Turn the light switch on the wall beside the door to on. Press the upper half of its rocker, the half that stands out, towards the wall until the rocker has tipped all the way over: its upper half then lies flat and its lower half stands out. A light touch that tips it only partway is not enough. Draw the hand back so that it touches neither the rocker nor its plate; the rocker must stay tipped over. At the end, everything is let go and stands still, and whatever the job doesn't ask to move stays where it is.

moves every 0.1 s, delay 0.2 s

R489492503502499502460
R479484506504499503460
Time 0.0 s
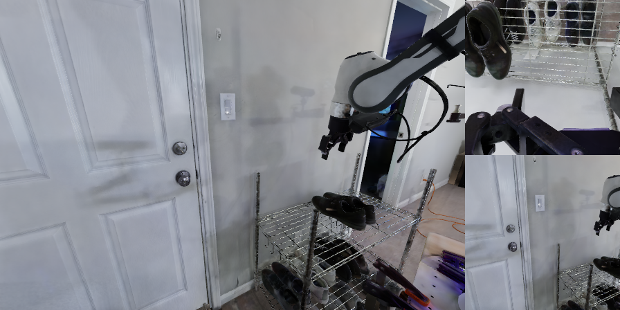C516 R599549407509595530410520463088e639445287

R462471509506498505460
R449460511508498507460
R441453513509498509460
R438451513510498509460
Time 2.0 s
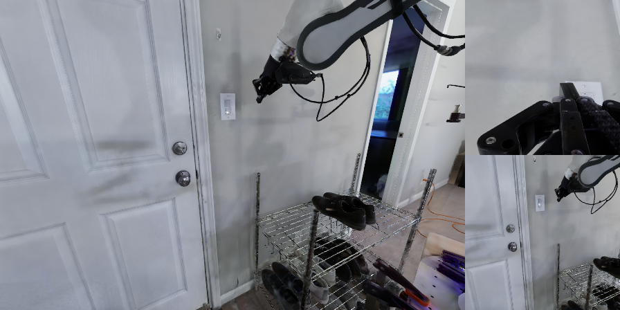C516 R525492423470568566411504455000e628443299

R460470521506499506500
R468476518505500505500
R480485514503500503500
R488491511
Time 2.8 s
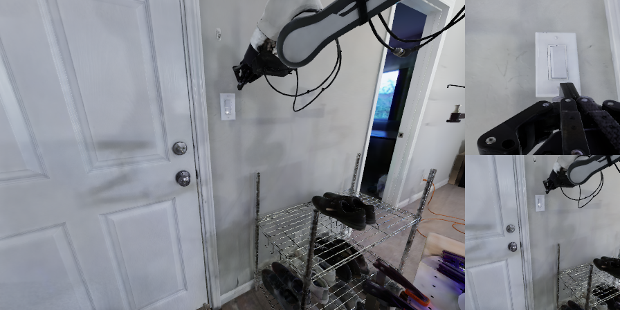C516 R506478429462558572412500453000e621444310

R499499503
hold
hold
hold
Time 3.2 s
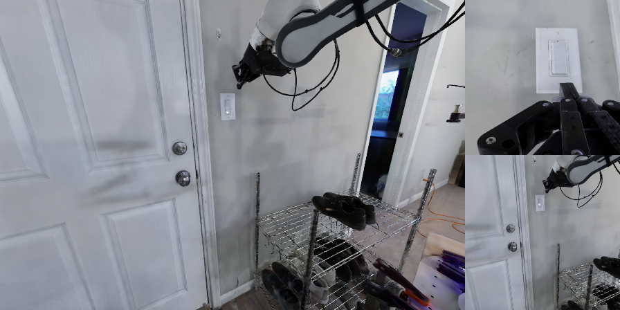C516 R505477431462557573411500454000e621445311

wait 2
R496511507
R492521514500501500500
R486531522
R481536528499501500500
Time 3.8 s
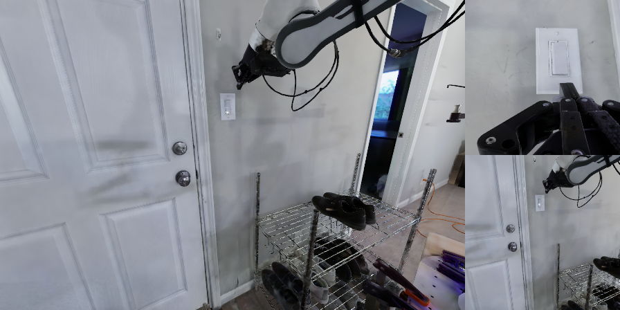C516 R505478431462557573411500454000e620445312

R480533528
R478528529
R478522529500500502500
R480514526
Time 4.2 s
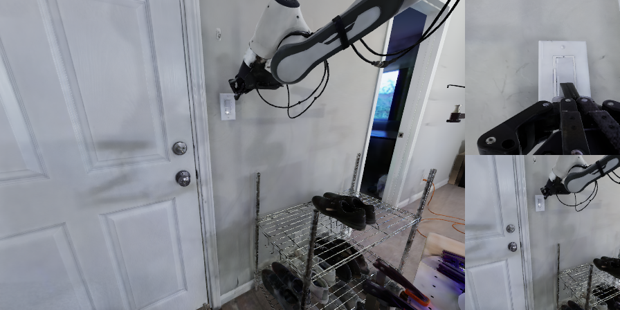C516 R502487437465558574410501456000e617446319

R482509522
R485504515
R487501510
R490500505
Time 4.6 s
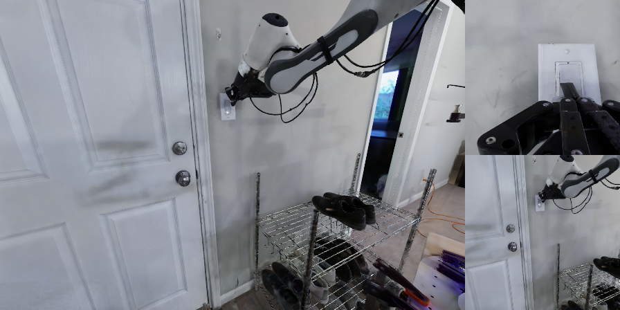C516 R498494446465557574410500457000e613450328

R491500503
R492500501
R492501501
R492501501
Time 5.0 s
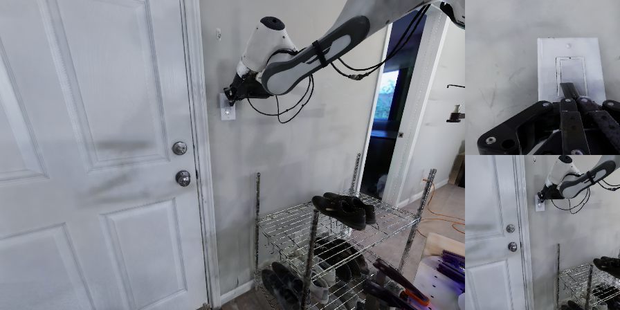C516 R497493449464557574410499457000e612451331

R492502502
R492502502
R492502503
R492502504
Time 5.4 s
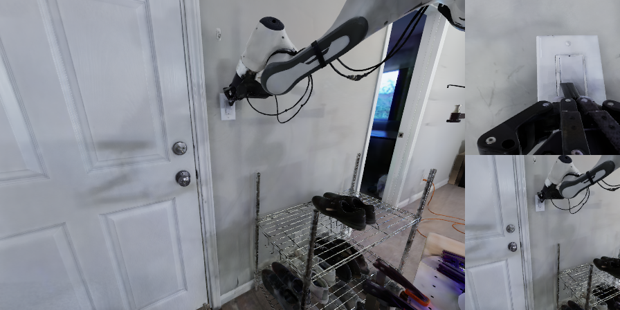C516 R496493449464557574410499457000e612452332

R491502504
R496502494
R501501483
R508496471500499499540
R514492461500499499540
R519490457500499499540
R524484452499500499540
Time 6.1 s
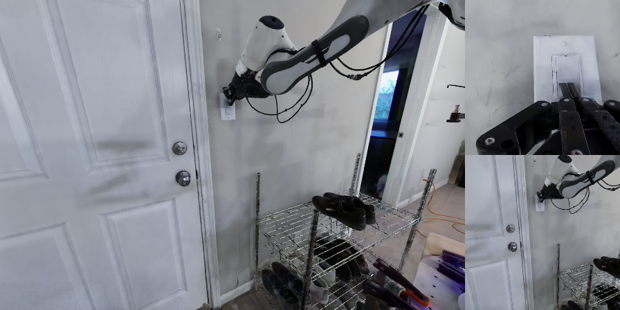C516 R496492447463557574410499456007e612451330

R527480449499500499540
R526482456499500498540
R524487463499500497540
R520496474499500497537
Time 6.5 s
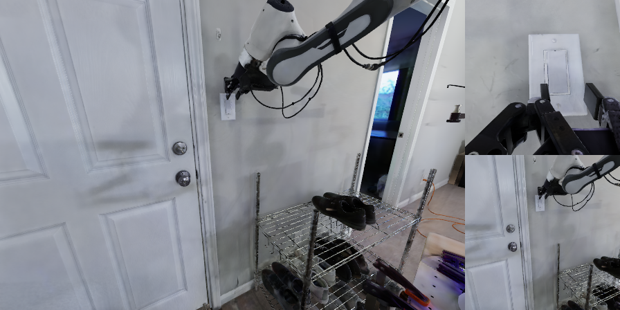C516 R498486438463556574410498456046e616447321

R515503482499499497528
R512507487498499497518
R510508490498499497508
R509507491498499497500
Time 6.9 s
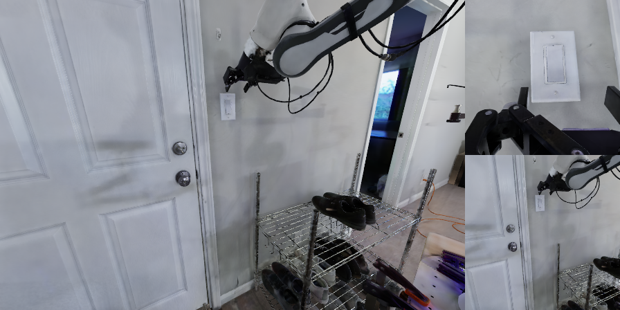C516 R502482432463555575410498457084e619445314

R509505492499499497500
R508503493
R506501494
R504500496
